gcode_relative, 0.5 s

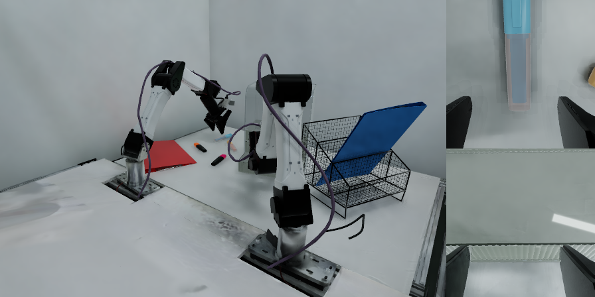R 322 -48 64, 92 31 -26, 32 -95 -1, 66. L 543 373 60, 56 -9 -83, -16 -99 0, 62. Camera -548 -538 516, 72 58 -37, 63 -78 0

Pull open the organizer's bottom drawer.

T1 G91 G1 X0.0 Y0.0 Z0.0 A0.0 B0.0 C0.0 S55.3
T2 G91 G1 X2.9 Y0.1 Z-12.5 A0.0 B0.1 C0.5 S61.8
